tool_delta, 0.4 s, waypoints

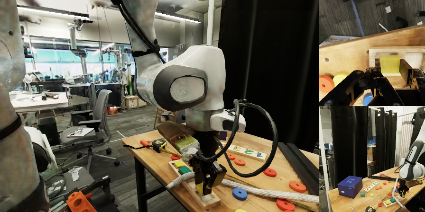R 106 293 362, 1 100 1, -35 -1 94, 31. Camera 338, 0 21 98, 100 2 0

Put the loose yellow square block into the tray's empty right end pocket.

R495500515500501500469
